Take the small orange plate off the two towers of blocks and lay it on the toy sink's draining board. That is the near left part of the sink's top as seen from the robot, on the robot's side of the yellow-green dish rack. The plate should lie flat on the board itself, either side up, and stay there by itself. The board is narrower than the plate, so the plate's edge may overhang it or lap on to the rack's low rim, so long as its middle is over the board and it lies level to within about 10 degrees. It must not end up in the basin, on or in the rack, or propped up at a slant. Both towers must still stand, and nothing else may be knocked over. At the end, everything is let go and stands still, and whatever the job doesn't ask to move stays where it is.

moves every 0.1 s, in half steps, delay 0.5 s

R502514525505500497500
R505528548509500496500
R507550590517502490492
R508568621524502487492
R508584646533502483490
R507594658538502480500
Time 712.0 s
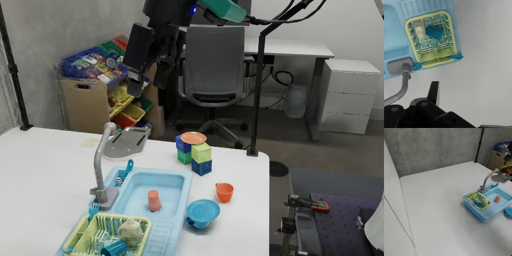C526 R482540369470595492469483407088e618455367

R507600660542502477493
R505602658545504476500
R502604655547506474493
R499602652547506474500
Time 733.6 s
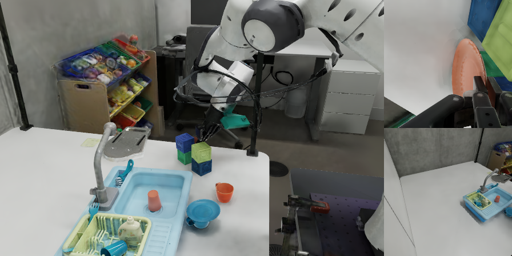C526 R506640508457590505433472431007e549509414

hold
hold
hold
hold
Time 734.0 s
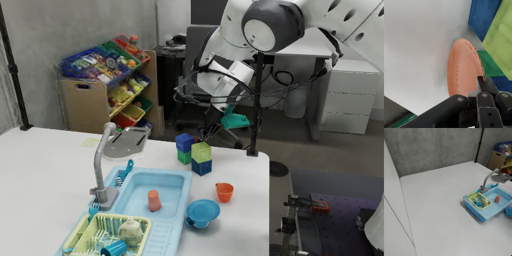C526 R507640509457590505433472431003e549509414

R503492505
R507484506
R508470508502502492498
R509456506502506484498
R508426502503510470498
R507400496505516460498
R501378486507518454498
R495366476509520455498
R491364467508520457498
R492364463507518461498
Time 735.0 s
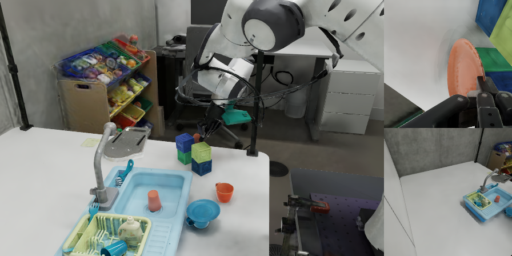C526 R509636511464593506431477431003e548507411

R491384467506516466498
R492402471504514474498
R492440484504510484498
R491468494502506492498
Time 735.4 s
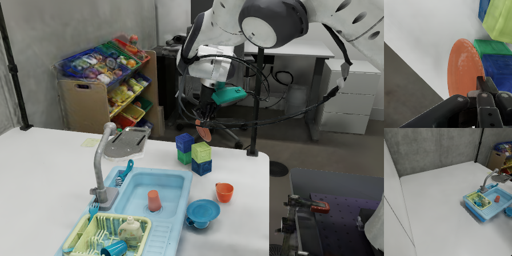C526 R509616510488599512423498436003e544501399

R490488500
R489494504
R485494503
R485496505
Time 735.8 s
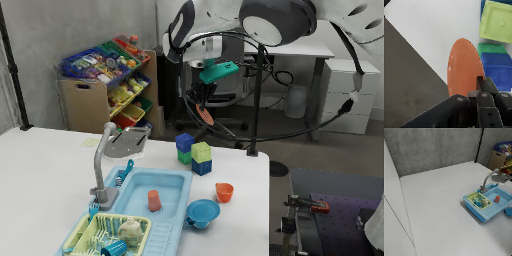C526 R509600505505599514420513441003e542498388

R483496502
R483496502
R487498501
R492502500
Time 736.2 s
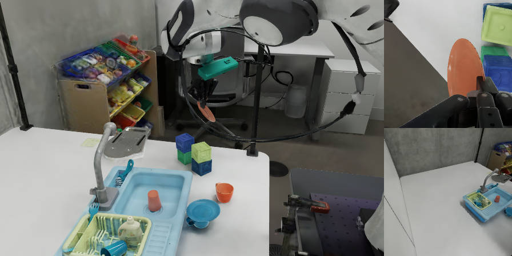C526 R510599504507599514420514442003e542497387

R496504501
hold
hold
hold
